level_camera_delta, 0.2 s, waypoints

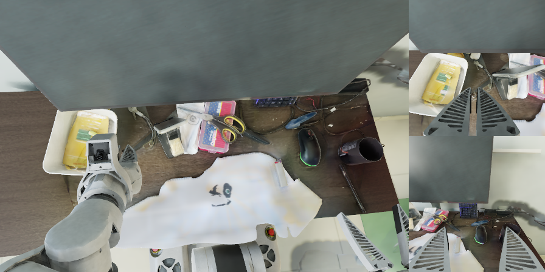R 414 541 6, -12 36 93, 99 -1 13, 119. L -127 624 151, -6 82 58, 99 0 11, 12. Camera 772, 10 95 30, 99 -11 0

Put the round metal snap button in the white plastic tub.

R500500500500500500499 L438501527501502500495
